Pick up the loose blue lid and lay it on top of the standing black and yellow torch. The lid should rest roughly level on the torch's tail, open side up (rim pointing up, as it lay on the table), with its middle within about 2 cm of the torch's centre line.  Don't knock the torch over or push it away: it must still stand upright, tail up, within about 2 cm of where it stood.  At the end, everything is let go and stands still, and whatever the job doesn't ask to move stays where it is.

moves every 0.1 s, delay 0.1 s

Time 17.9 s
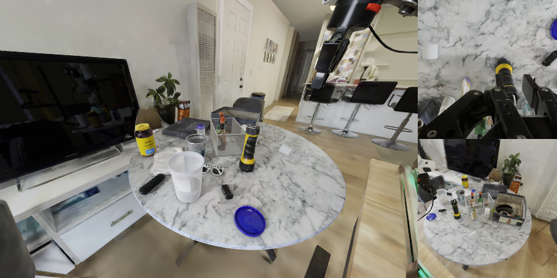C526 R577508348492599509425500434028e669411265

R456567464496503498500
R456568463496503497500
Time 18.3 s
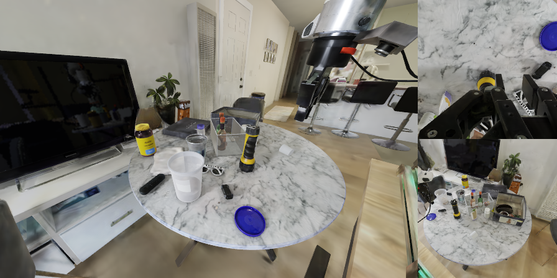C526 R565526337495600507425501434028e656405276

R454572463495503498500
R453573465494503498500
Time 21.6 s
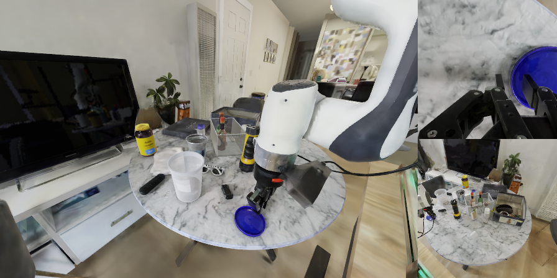C526 R543589319500600500423501437028e593426320

R498510500
R498507499
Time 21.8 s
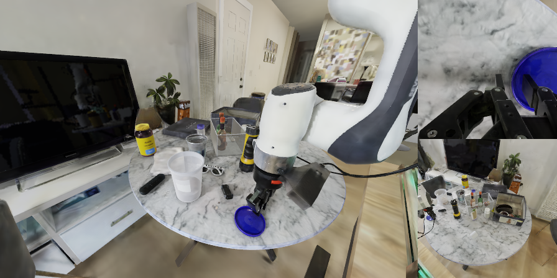C526 R543591319500600500423501437028e592427320

R498504499
R499502500
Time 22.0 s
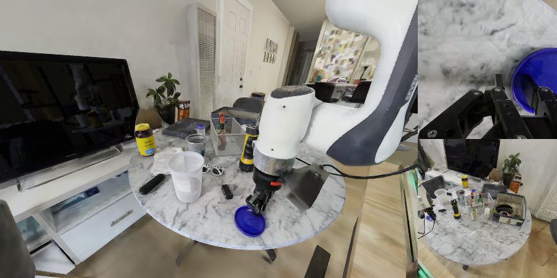C526 R543592318500600500423501437028e591428320

R499501500
hold
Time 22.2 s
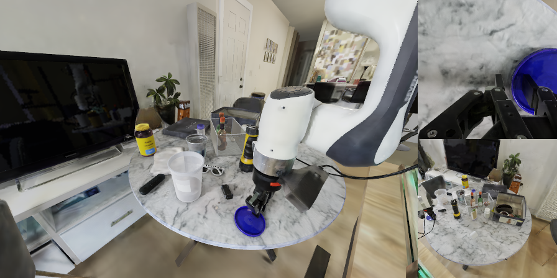C526 R542592318500600500423501437028e591428320

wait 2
R499501500500500500472
R500501500500500500472
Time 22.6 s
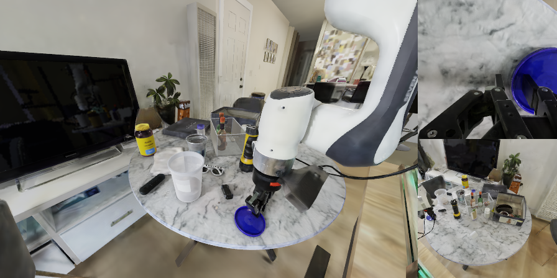C526 R542592318500600500423500437026e591428320

R500501500500500500476
R501501500500500500486
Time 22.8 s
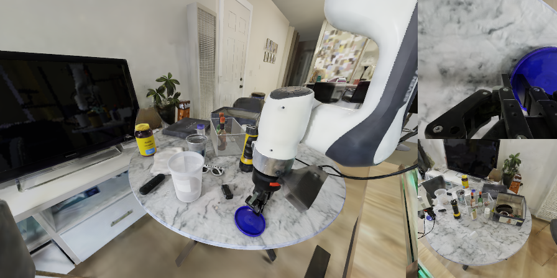C526 R542592318500600500423500437009e591428320

hold
hold
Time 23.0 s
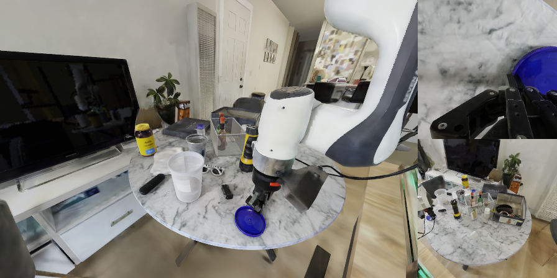C526 R542592318500600500423500437003e591428320

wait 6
R502495500
R502489500
R503477500
R504464500
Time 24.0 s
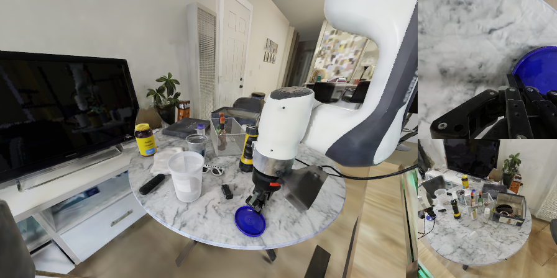C526 R542592318500600500423500437003e591428320

R507445503
R511429508
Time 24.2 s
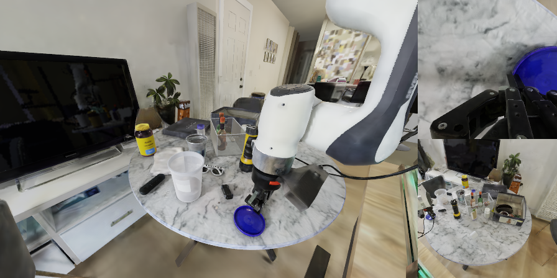C526 R541590318499600500422499437003e593426321

R516412516
R522402522502498498498
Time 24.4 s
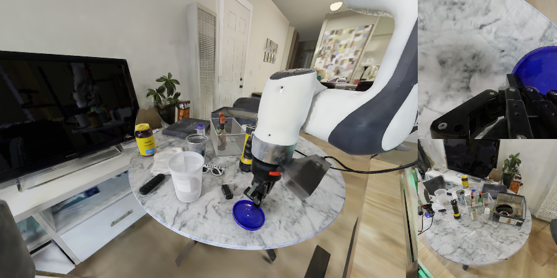C526 R539581318499600498421498438003e600421320

R527399532503497498498
R530402539503496498498
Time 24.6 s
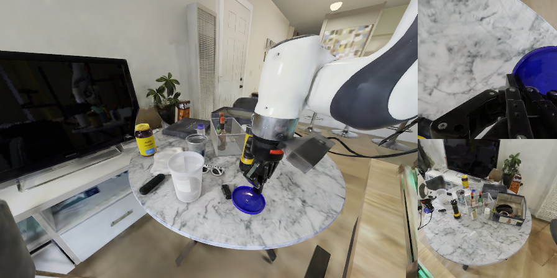C526 R539568321498600497421497439003e610413317

R531410548504496498498
R529417554503496498498
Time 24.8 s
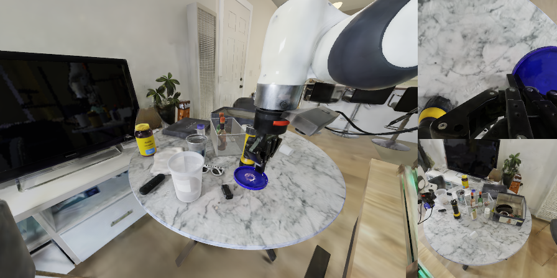C526 R540555327499600497421497439003e620407308

R527431563502497499498
R522441571
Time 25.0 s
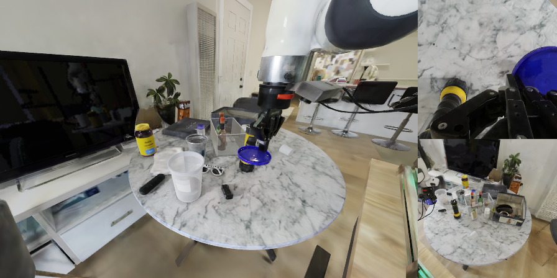C526 R544543336499600500421499438003e628404300

R517459572
R513473570498497499498
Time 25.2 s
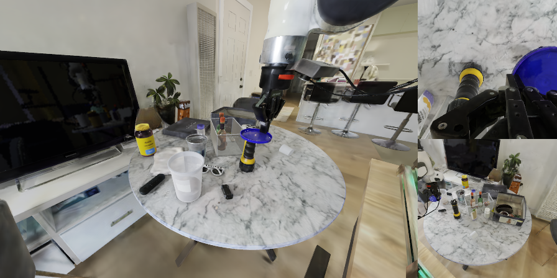C526 R547535348499600502421500438003e632403297

R510488559498497499498
R507499550498496498498
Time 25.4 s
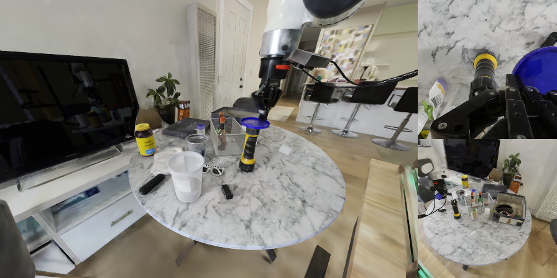C526 R549530359498600502421500439003e632403299

R504505536497496498498
R502506525497496498498
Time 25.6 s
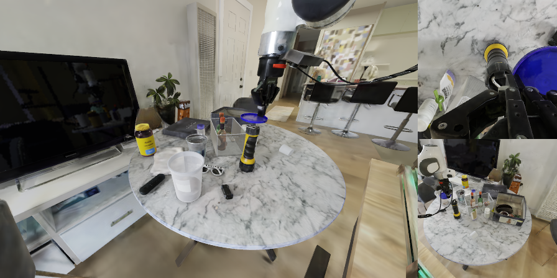C526 R550530367499600502421500439003e631403302

R501503514497496499498
R500500506498496499498
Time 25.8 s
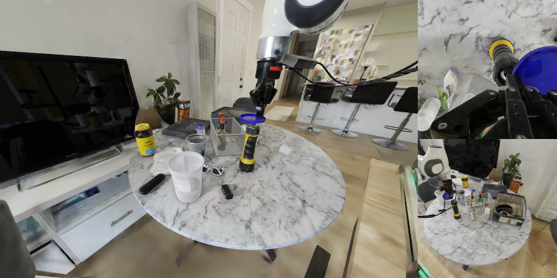C526 R550532370499600501421500439003e630404305

R500497502499497499498
R501495500499497499498
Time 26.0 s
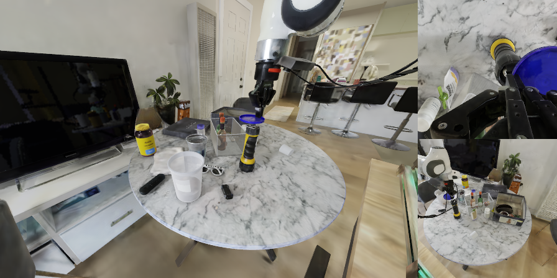C526 R550533371499600501421500439003e629404307

R501495500499497499498
R501495500499497499498
